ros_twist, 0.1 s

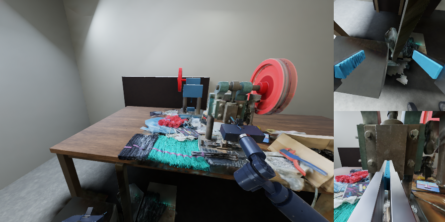R 731 -362 223, 97 -13 18, -14 -99 0, 0. L 568 398 -310, 72 -2 -69, -1 -100 3, 92. Base. Camera 133 -1 463, 95 0 -31, 1 -100 1

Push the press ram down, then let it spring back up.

right_twist: {linear: {x: 0.000, y: 0.000, z: 0.000}, angular: {x: 0.01, y: -0.09, z: 0.01}}
right_gripper: {position: 0.000}
left_twist: {linear: {x: 0.000, y: 0.000, z: 0.000}, angular: {x: 0.00, y: 0.00, z: 0.00}}
left_gripper: {position: 0.092}
cmd_vel: {linear: {x: 0.000, y: 0.000}, angular: {z: 0.00}}
